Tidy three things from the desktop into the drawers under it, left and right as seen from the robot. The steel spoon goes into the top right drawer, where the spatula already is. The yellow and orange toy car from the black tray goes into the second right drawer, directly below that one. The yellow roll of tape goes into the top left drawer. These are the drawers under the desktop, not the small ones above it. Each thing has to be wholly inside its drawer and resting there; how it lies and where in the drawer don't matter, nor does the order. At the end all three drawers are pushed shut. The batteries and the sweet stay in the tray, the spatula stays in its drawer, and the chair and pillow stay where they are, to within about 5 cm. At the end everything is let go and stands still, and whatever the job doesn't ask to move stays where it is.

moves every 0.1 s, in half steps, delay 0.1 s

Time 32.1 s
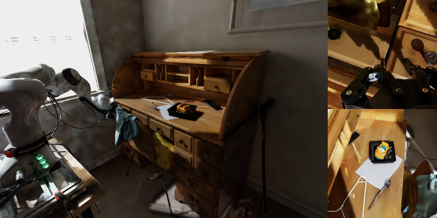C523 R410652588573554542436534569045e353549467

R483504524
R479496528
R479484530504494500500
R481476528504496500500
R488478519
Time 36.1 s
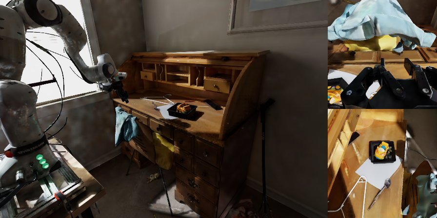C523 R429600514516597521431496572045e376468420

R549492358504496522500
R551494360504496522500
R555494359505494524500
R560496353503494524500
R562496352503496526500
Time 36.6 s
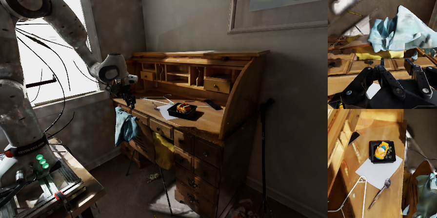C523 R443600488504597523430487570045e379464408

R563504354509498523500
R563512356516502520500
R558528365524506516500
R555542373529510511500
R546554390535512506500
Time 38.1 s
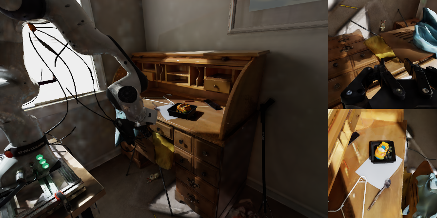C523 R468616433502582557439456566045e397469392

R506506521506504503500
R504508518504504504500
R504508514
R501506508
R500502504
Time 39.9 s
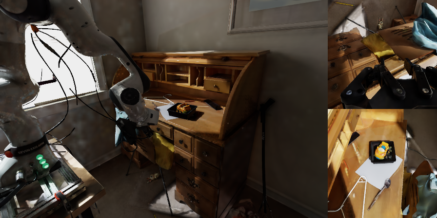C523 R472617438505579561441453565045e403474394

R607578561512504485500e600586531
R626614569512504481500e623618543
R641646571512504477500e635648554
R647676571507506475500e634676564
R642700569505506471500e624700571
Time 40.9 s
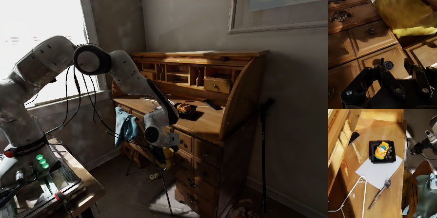C523 R510666464535565568436464567045e430523410

R535692528487502471500e497700549
R522666520487500473500e486676538
R513636513488500479500e481644528
R509600505490500483500e482606520
R508566499491498489500e485570512
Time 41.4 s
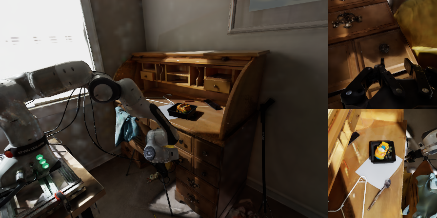C523 R512689468543562565434473570045e431546416

R507542493491498493500
R505528491491498495500
R501524488492498497500
R495526489492498497500
R489528487492498499500
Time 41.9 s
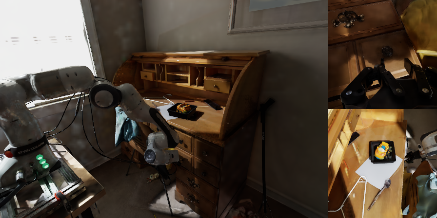C523 R514690469545561565433475570045e430552417

R489528489492498499500
R491520493494498501500
R498510496
hold
hold
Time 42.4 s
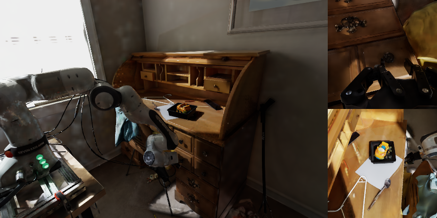C523 R513694468545563564432478570045e429553417

hold
hold
hold
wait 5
R502504504500500496520
R507508507497502490520
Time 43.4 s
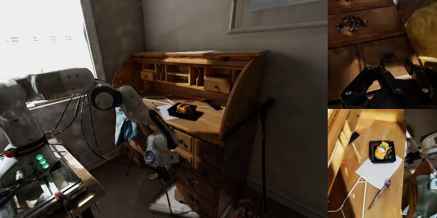C523 R513694468545563563432478570048e429554418

R514514517494502481517
R523522524491502471508
R527530529491502471500
R532534531491500475500
R533532527494500483500e464578522
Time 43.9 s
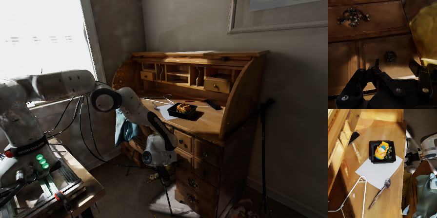C523 R516696471553559561431488571064e427558419

R535530524497500488500e464578518
R530524521497500492500
R524520521
R520514514
R515510506
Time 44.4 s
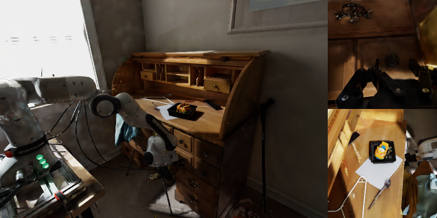C523 R519699474554558560430493571064e423566422

R512508503
R510508501
R508506501
R506506501
R504506500
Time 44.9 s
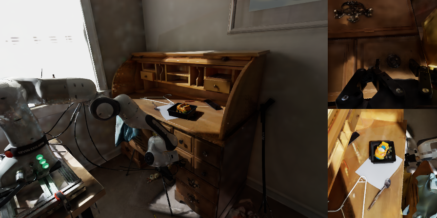C523 R520700475555558560430493571064e422569421

R502504500
hold
hold
hold
hold
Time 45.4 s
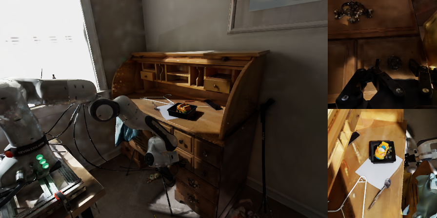C523 R521700475556558560430493571064e421571421

hold
hold
R500498500500500500460
R500498500500500500460
R500498500500500500460
R498498500500500500460
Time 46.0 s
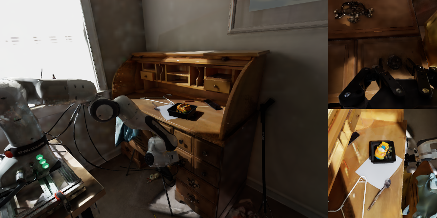C523 R521700475556558560430493571043e421571421

R498498500500500500460
R498498500500500500467
R498500500500500500468
R498500500500500500468
R498500500500500500468
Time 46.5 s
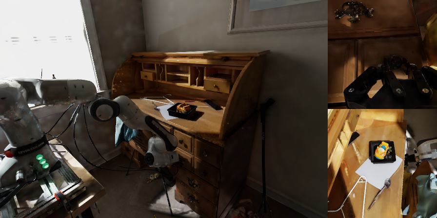C523 R521700475556558560431493572033e422568422

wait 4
R487500489498500502490
R475500477496500502490
R442500444491500509490
R410500415485498514490
R381502386482498520490
R358502365478496522490e522366522
R345502350479496524490e513374525
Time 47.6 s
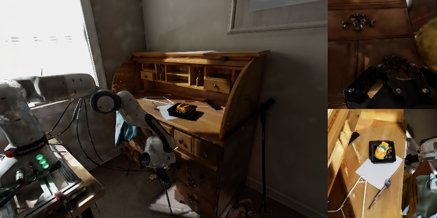C523 R511700465552564556431494572033e425558423

R338502343477498525490
R336502339475498527490
R336500339475498527490
R347500350478498522490e489434525
R360500362482496520490e483452530
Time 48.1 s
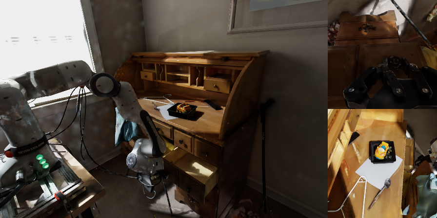C523 R487701442543577547431494572033e425543427

R389498389487496513490
R414498415493498511490
R448498447497500506490
R470498469e491496513
R486496483e493500511
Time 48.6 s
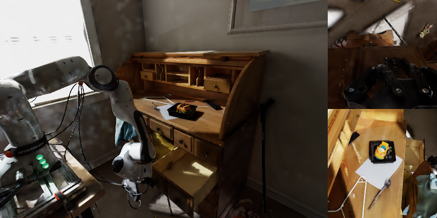C523 R473701428538582543430494572033e424539430

R493496491
R495496494
R498496496
R498496496
R500496498
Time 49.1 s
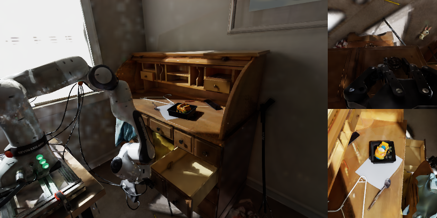C523 R472701427537582543430494572033e423539431

hold
R502496500
R504496502
R504496502
R504496502
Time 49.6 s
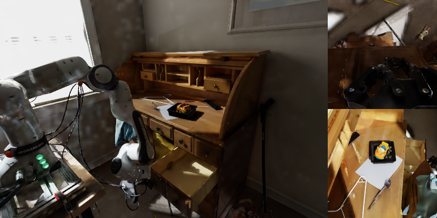C523 R471701427537582543430494572033e423539431

R504496502
R504496502
R504496502502500500540
R504496502502500500540
R495488492500500500540
R481482488500498500536e486488520
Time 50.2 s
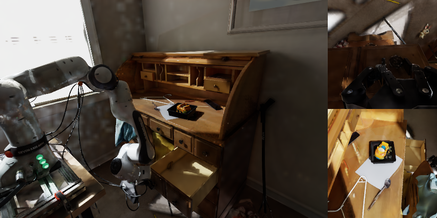C523 R473700425538582543432493573049e422538432

R461462478498492500527e481470526
R448444469498488500519
R455420477496472500510
R471400489496460498500
R490376499495446494500e465412526
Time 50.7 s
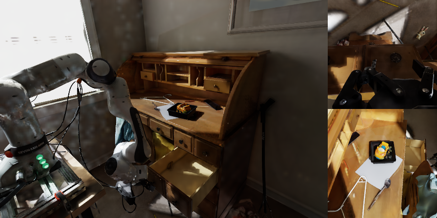C523 R468688419532582548423493564077e419529435

R501358506495436490500e457406527
R508348517493438493500
R511344529493442495500
R522344552492462501500
R534344569492480505500
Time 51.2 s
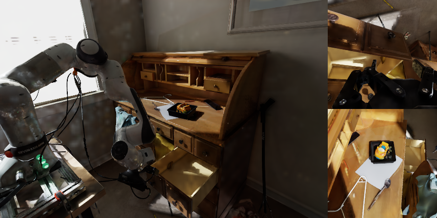C523 R472659420516583554407494537077e411511437

R546350586491502509500
R552358593487516511500
R555368597485526514500
R557374594485528514500
R560380590485530512500
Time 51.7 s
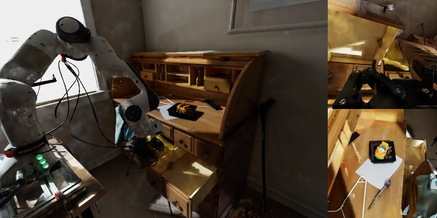C523 R480636435512586549413485548077e399494438

R568382585485530510500
R574384585485528510500
R576386586487526507500
R585384597484520504500
R590382609482514502500
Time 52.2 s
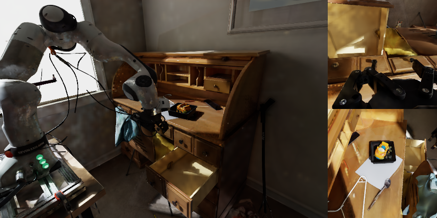C523 R488615448510591540427479565077e389485437

R598390624479496494500
R599400636477478488500
R598428638474456481500
R597454634471438475500
R595482630469426471500
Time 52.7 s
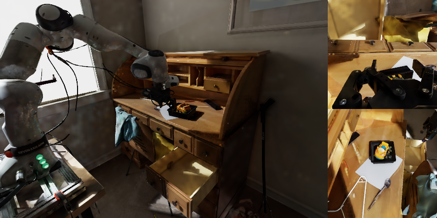C523 R503593470510595530418491557077e387487440

R592502627468416469500
R590514627468408469500
R589518629470404469500
R589516633472402469500
R587514637472402469500
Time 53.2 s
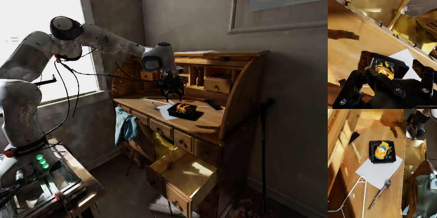C523 R514591485514597520402511517077e392498445

R579514634475406473500
R573516631477410474500
R556520611482428480500
R544524594486442483500
R526526574491458491500
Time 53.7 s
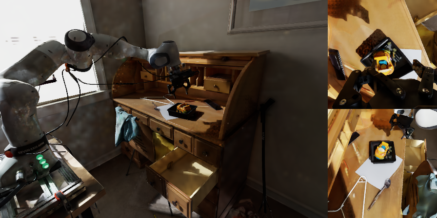C523 R526589499520597514406523474077e401509447

R515526561495470494500
R506524554498476496500
R499524548500480498500
R497522549500480498500
R495522547500480498500
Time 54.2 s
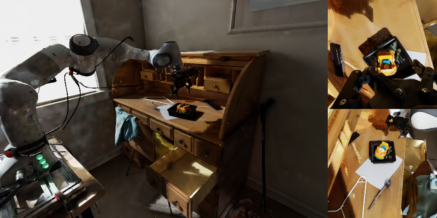C523 R527591502520597513409524466077e404515446

R497518545500484498500
R500506538502488498500
R501494530502492496500
R502486520
R501486510
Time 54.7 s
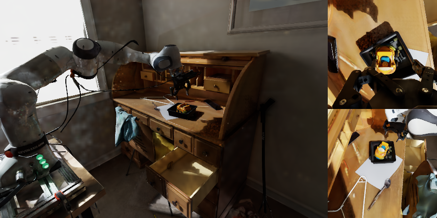C523 R527593507520597514412524460077e406517446

R500490502
R500496498
R500500496
R498500496
hold
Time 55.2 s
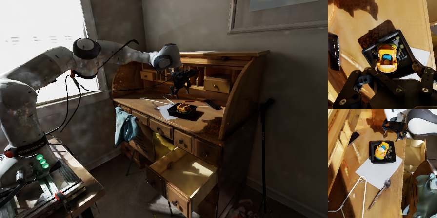C523 R528593507521597515412525460077e406518446

hold
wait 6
R498496500
R498496502
R500496500
hold
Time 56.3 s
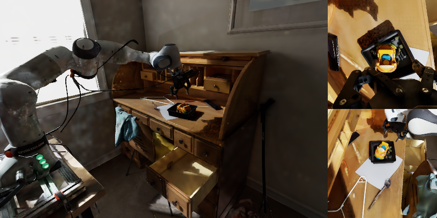C523 R527593507521597515412525460077e406517446

hold
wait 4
R506512503
R511524507
R524554514502498496500
R539586522503496494500
